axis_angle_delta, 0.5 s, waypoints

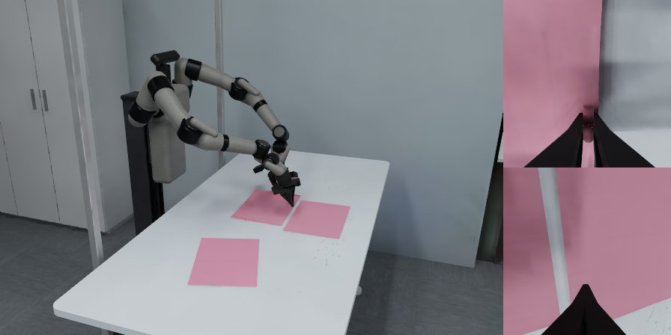R 581 -97 58, 34 0 -94, 94 -1 34, 0. L 463 102 24, 1 2 -100, 0 100 2, 8. Camera 996 -1719 819, -32 88 -34, 94 34 0

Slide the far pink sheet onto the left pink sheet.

right position: 0.1 -0.2 -0.4; rotation: -0.01 0.99 0.15 4.2; gripper: 1.5
left position: -0.1 -0.2 -0.1; rotation: -0.67 0.48 -0.57 0.3; gripper: 0.0
